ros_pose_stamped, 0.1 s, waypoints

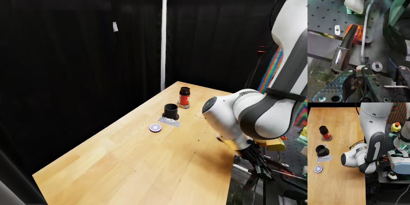R 194 196 9, -69 -21 -69, -29 96 0, 34. Camera 347 663 460, 55 -67 -50, -77 -64 0
pose: {position: {x: 0.1944, y: 0.1959, z: 0.0085}, orientation: {x: 0.134, y: -0.910, z: 0.058, w: 0.389}}
gripper: {position: 0.0335}

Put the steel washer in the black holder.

pose: {position: {x: 0.1890, y: 0.1960, z: 0.0058}, orientation: {x: 0.134, y: -0.914, z: 0.056, w: 0.378}}
gripper: {position: 0.0341}
